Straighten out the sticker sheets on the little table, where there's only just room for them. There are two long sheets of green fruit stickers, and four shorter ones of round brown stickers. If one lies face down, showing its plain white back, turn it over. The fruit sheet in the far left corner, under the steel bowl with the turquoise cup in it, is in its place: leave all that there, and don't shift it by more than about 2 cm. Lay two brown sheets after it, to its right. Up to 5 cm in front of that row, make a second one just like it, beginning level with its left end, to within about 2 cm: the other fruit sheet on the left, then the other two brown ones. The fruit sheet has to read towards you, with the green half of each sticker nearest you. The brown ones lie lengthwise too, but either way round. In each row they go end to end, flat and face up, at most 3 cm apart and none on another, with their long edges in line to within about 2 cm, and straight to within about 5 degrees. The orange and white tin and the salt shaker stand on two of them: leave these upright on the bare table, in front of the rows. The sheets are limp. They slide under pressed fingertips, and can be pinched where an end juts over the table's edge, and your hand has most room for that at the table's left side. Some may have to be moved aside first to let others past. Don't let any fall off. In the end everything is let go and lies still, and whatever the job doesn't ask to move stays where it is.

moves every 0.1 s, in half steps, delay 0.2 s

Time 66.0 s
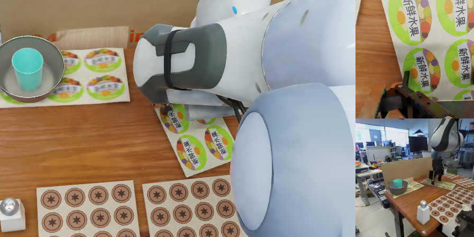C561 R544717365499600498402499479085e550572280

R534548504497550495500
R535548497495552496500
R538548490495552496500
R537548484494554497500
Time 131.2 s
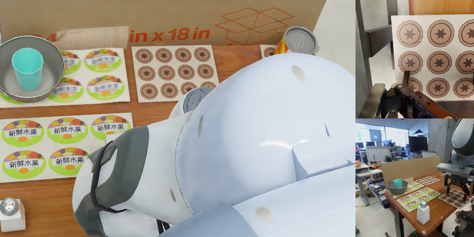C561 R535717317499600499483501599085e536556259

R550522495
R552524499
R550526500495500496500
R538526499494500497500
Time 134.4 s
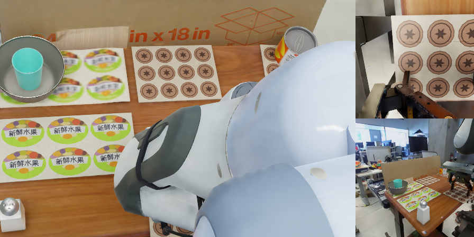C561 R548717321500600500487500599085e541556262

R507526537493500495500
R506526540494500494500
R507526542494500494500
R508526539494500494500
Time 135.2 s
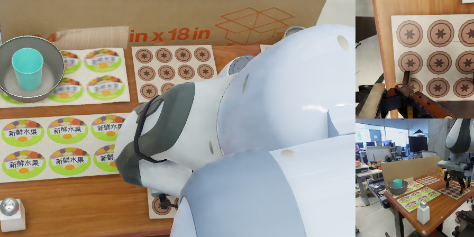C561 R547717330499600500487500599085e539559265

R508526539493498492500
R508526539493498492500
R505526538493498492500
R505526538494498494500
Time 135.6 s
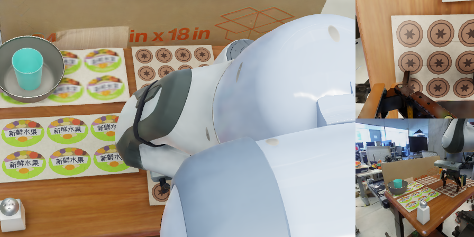C561 R546717337499600500485500599085e538561267

R505526538494498494500
R508526539493498492500
R510526538493496492500
R511526528493498492500
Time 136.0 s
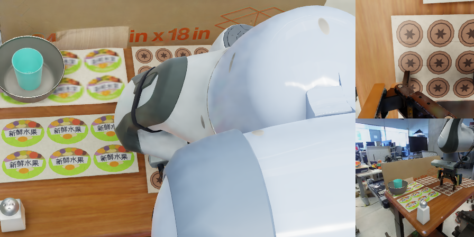C561 R545717341499600500485500599085e538563269

R511526524495498491500
R512526521493498492500
R512526521493498492500
R511526519494498494500
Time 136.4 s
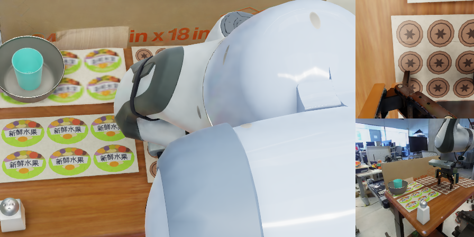C561 R545717345499600500483500599085e537565271

R512526518494500494500
R512526518494498494500
R512526514493500492500
R512526509493498492500
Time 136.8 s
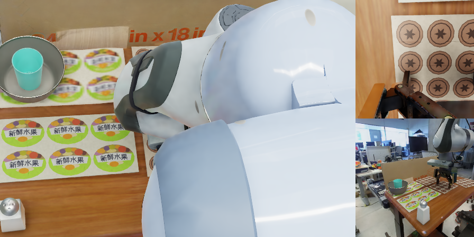C561 R545717348499600500483500598085e537566272

R514526504493500492500
R514526501494500494500
R513526499494500494500
R513526499494500494500
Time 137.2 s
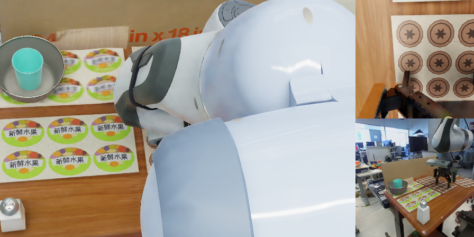C561 R544717350499600500482500598085e537566272

R513526499494500494500
R513526499494500494500
R513526499494500494500
R513526499494500494500
R513526499494500494500
R513526499494500494500
R513526499494500494500
R513504499494500494500
R513482499494500494500
R524470510494494494500
R531460519496490493500
R546454536497482495500
R558454550496472497500
R561460551496470497500
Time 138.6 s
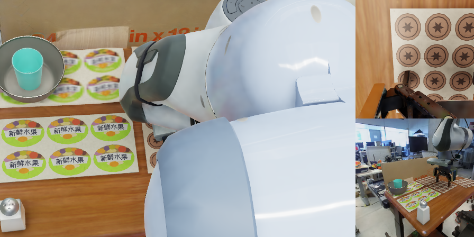C561 R547715351501600499480501598085e538566272

R571464557496468497500
R573470560496464497500
R573474565496462497500
R571480570496460497500
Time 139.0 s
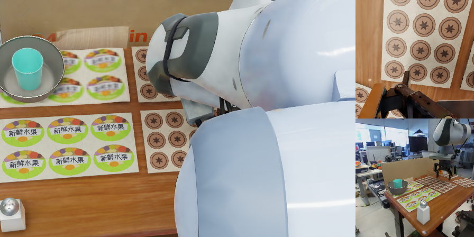C561 R555709359500600500467500594085e542565273

R570486573496460497500
R571490575495460496500
R572490576495460496500
R572490576495460496500
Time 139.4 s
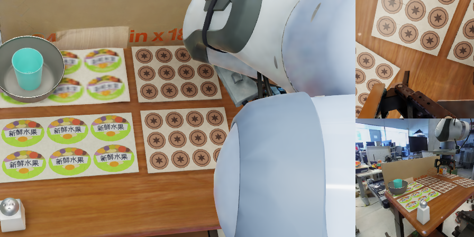C561 R565703368500600501450499587085e548567275

R573490578495460496500
R573492578495460496500
R573492578496460497500
R572494576496462497500
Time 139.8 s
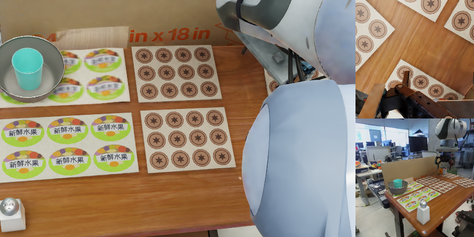C561 R576700378499600501435499576085e553571279

R555500558495470496500
R550504552495474496500
R542506547494476494500
R539506545494478494500
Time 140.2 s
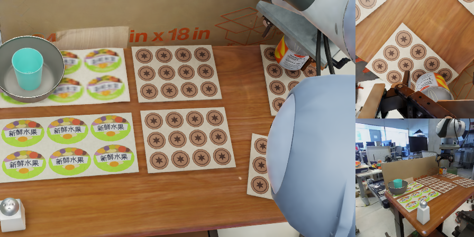C561 R585697387498600501423498564085e559577283

R537508541497480495500
R534508536497482495500
R530510529497484495500
R526512522494488494500
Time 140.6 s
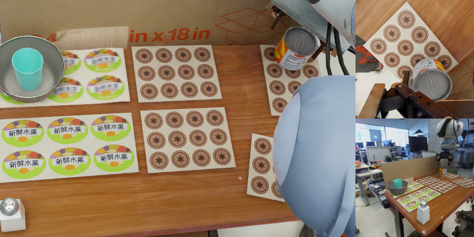C561 R589696392498600501417498556085e562582286

R522516520494490494500
R521518518494490494500
R521520518496490493500
R522518515496490493500
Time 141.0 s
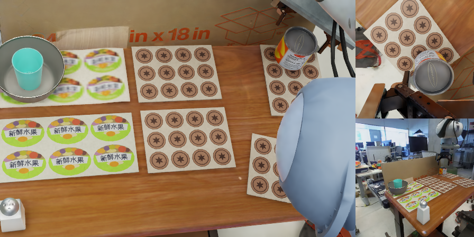C561 R592697395498600501415498552085e564585287

R518516511495492496500
R514512508495494496500
R512510505495496496500
R511508503496496493500
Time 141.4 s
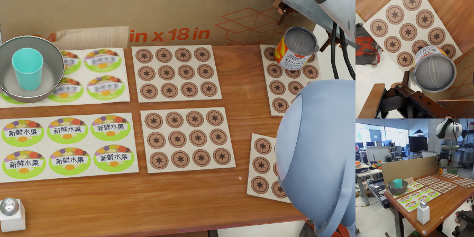C561 R593698397498600501413498550085e564588288

R508508502494496494500
R508508502494496494500
R506508503497498495500
R506506503
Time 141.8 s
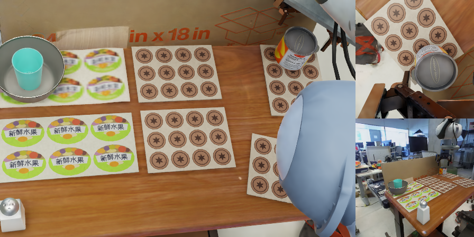C561 R594698397498600500413499549085e565589289

R504504500
hold
hold
hold
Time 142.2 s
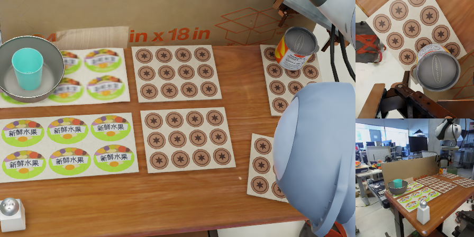C561 R594699397500600499412501547085e565591289

hold
hold
R502510499
R502522499
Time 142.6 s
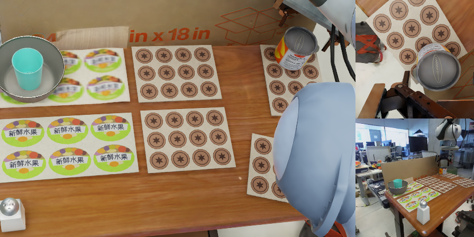C561 R595699398500600499412501548085e565591289

R503534501
R503540501
R503540505
R503536510
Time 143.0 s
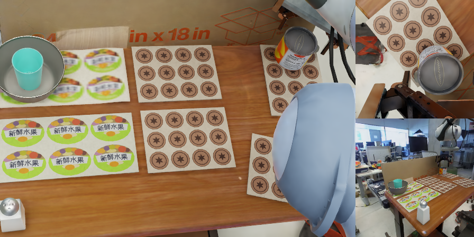C561 R595702397500600498412501548085e565592290

R501526513
R502522515
R500520516
R502522515
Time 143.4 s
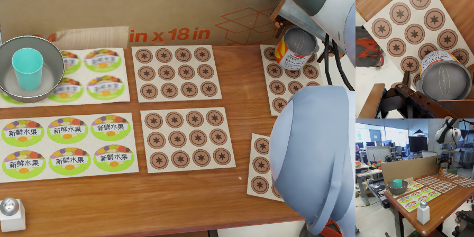C561 R595706396500600497412502548085e565594291

R501524513
R501520513
R501514513
R501508513
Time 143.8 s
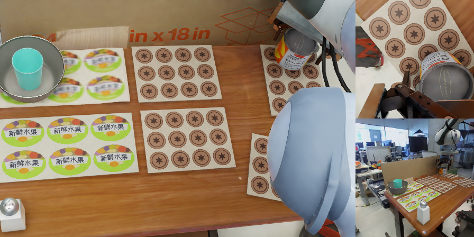C561 R595709396501600497412502548085e565596291

R501506513
R501504513
R500506512
R499504507
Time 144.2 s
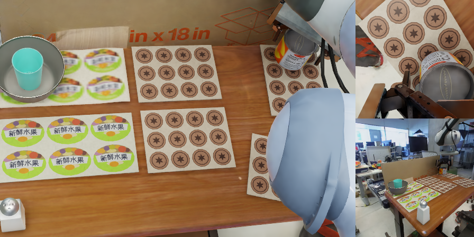C561 R595709396501600498412502548085e566596291

R497504504
R498502501
hold
hold
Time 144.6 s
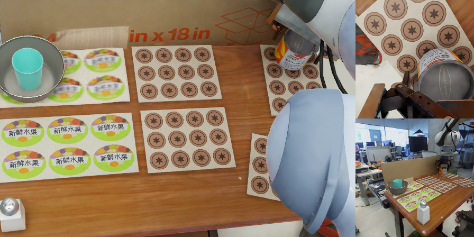C561 R595710397501600499412501548085e566597291

hold
R500498500499500503460
R500498500499500503460
R497498499499500503460
R497500499498500501460
